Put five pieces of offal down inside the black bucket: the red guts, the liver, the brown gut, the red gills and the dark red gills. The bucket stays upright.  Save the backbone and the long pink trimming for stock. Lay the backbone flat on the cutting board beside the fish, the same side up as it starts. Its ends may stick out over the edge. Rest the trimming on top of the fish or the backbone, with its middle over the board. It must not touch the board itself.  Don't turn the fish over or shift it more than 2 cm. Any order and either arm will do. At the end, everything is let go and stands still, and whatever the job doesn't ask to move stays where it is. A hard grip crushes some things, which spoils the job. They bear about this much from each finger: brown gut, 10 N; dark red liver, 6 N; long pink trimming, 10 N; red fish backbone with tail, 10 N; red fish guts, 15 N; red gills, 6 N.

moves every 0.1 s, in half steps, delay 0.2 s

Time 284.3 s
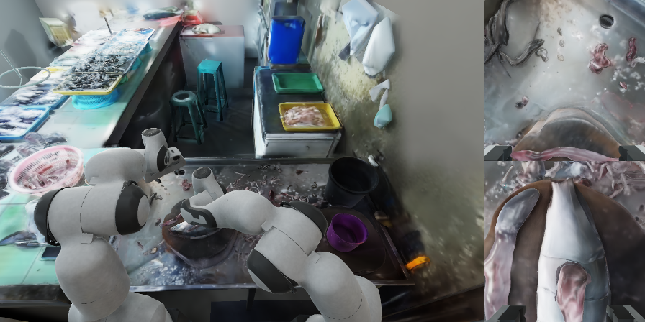C547 R463727384497600498537499407075e530623302 L414713421500600500581500559076e421608315

R482402478502504492500
R491446495504504493500e502490480
R502482509504504493500
R506502514504504493500
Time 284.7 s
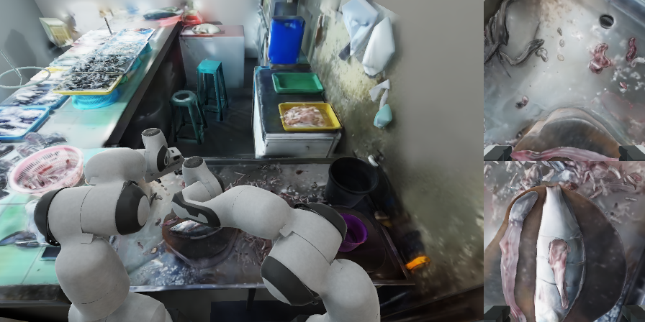C547 R458709377497600497537498407077e535616296 L414713421500600500581500559076e421608315

R502506513504504493500
R500506513504504495500
R498506512504502495500
R497504510
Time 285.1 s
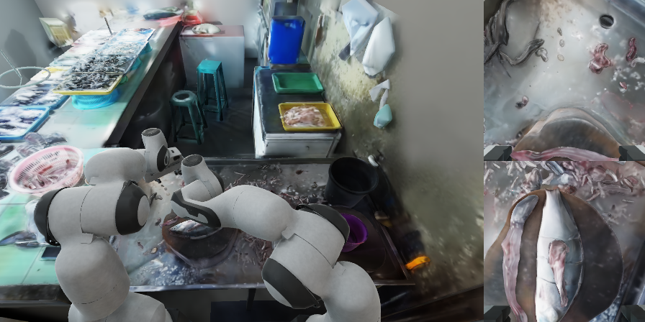C547 R459709378498600498536498407077e536616295 L414713421500600500581500559076e421608315

R495500509
R496498507
R496498505
hold
